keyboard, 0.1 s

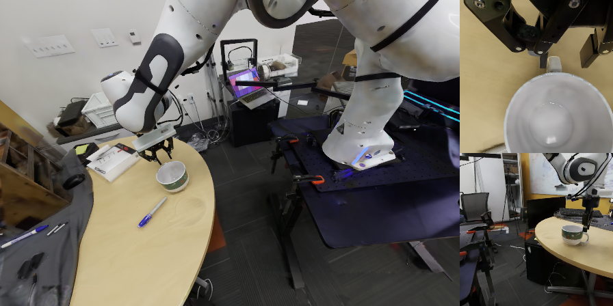R -331 456 452, 3 100 0, 78 -2 63, 44. Camera 558, -7 70 71, 100 10 0

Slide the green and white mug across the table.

> f9 x1
